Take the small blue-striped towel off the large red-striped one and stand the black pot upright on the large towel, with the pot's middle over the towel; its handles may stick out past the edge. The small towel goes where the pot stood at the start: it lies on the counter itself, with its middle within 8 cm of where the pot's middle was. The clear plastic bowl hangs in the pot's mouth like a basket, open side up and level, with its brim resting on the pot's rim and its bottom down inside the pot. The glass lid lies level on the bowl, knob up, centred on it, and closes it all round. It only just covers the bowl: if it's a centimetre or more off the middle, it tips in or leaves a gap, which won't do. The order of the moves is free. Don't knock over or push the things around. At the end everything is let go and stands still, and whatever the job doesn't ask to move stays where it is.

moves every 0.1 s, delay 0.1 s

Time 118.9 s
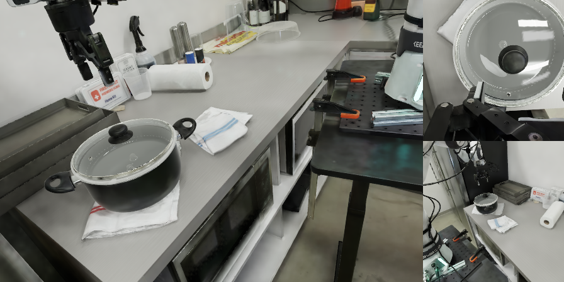C533 R434547397499600502575502434084e548448417

R499495496497497499500
R498497495496497500500
R498497495496498500500
R498497495496498500500
R497497496497498500500
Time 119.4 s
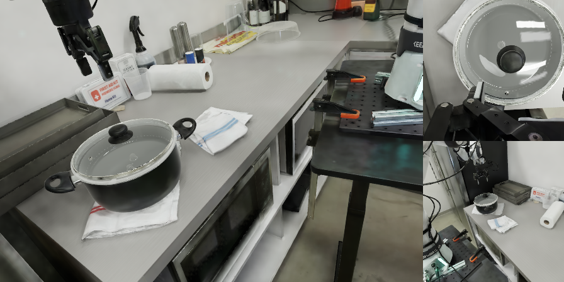C533 R435546397500600502575502434084e549447417

R497497498
R497498498
R498500499
R499501499
hold
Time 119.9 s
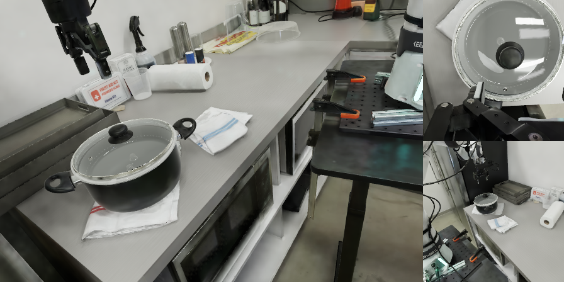C533 R434545396499600500576500435084e549447417

hold
hold
hold
hold
hold
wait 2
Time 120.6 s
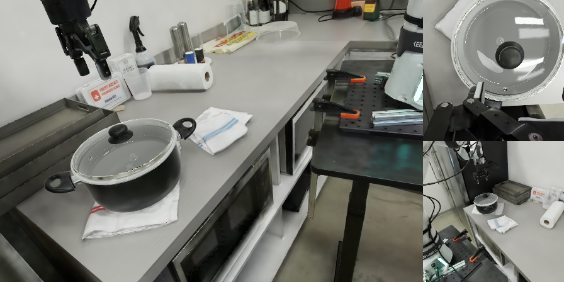C533 R434545396500600499576500435084e548447417

hold
hold
hold
hold
hold
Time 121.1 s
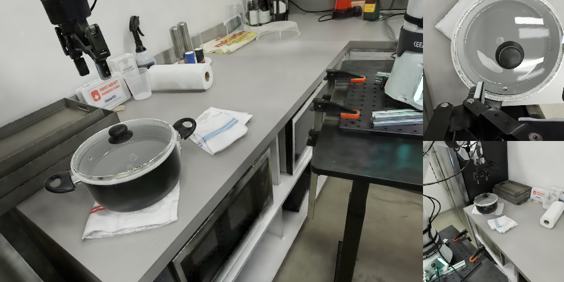C533 R434545396500600499576500435084e548447417

hold
hold
hold
hold
hold
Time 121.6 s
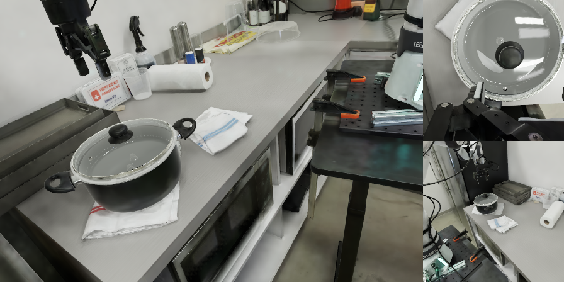C533 R434545396500600499576500435084e548447417

done
